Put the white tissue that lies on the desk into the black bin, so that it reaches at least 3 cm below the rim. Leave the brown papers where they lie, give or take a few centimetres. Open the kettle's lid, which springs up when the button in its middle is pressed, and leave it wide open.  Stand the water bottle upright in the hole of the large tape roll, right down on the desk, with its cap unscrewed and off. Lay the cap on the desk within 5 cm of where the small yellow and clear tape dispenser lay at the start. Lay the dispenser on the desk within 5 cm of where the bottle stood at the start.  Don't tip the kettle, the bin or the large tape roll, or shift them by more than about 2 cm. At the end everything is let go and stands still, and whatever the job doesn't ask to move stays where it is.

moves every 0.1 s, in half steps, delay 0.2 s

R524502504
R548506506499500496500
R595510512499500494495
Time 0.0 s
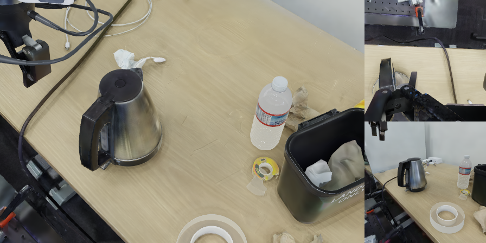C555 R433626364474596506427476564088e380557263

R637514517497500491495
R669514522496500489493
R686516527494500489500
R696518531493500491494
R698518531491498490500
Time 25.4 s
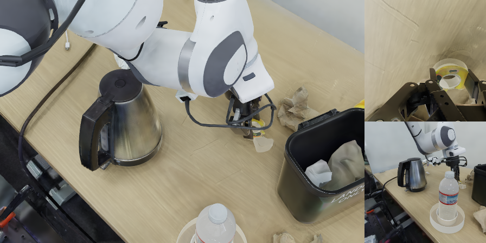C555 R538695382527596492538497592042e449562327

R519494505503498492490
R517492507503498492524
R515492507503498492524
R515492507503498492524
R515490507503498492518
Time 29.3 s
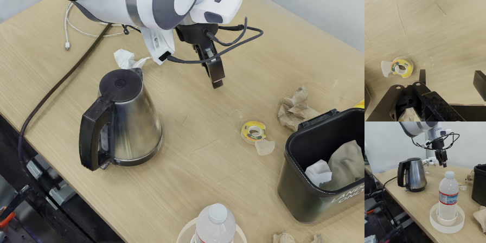C555 R514671402524597496463512592069e433552322

R384484562486396522500
R383492560488394522500
R379506555490394523500
R378514551492396523500
R388522542496406524500
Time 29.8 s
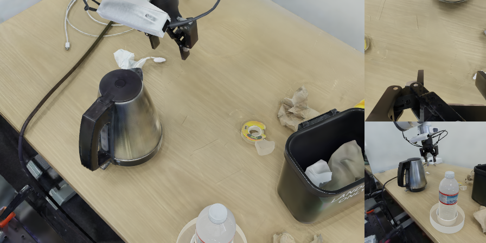C555 R492668413514599498413513548071e427551323

R396524538498416522500
R422522530499434518500
R439518524500448514500
R464512520502468512500
R479508517502482511500
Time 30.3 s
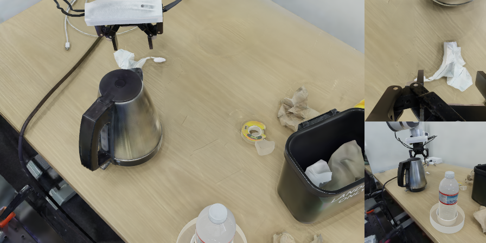C555 R473671419505600499400505495071e425550324

R489504514503492509500
R491502515503494509500
R493502515503496509500
R493502515503496507500
R496502513501498506500
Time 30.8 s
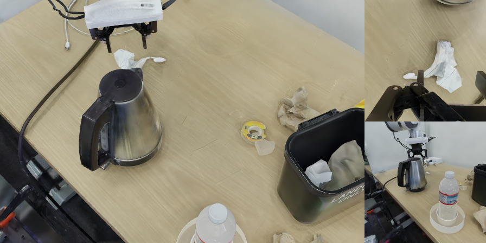C555 R470672419503600500401503486071e425551324

R498500514
R502498512
R503498507
R504498503
hold
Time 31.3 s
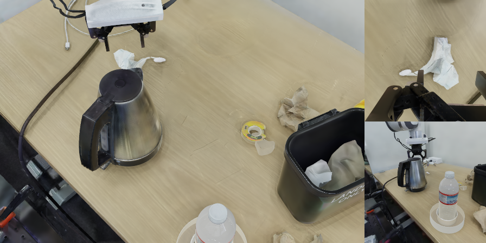C555 R469673421500600500401500484071e426551325

hold
hold
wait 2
R501522496495506503500
R499544496490512509500
R499574496486518512500
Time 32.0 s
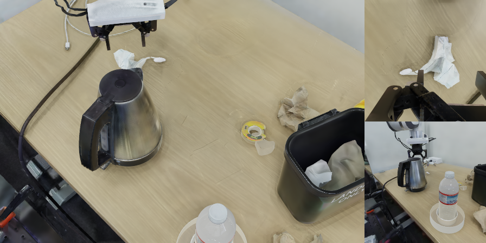C555 R469673421499600500401499484071e427552326

R500598498484522513500
R504608499487518508500
R504610499489512502500
R504594503494506497500
R503576507499504494500
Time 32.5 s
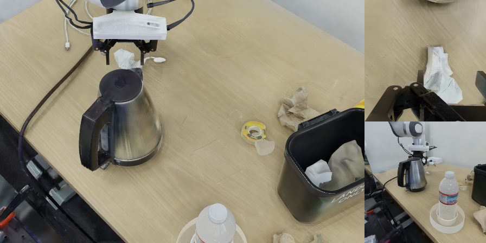C555 R467686419490599493401489492071e435556331

R507548509499504492500
R509524508502504490500
R511510508502504490460
R511504508502504490460
R511504506500504490460
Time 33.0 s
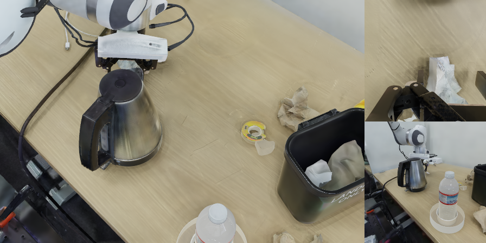C555 R467697418487599491401487493070e440561335

R511504506500504490460
R507504505499502492460
R504502503501502494460
R500504498500500498460
R501504494500500500460
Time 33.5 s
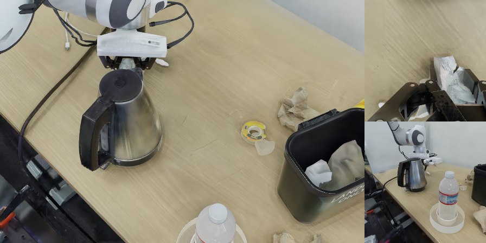C555 R468697420491599491401491495041e440561336

R499504494500500500460
R499504494
R499504492
R499504492
R499504492
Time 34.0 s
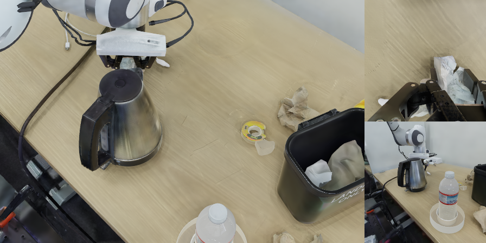C555 R468697420492599492400491495041e439561336

R499504492
R499504492
R497504491
R497504491
R497504491
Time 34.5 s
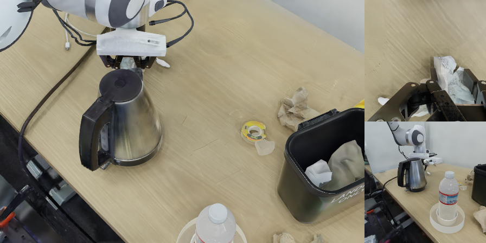C555 R468697420492599492400492495040e439561336

R497504491
R497504491
R497504491
R497504491
R497504491
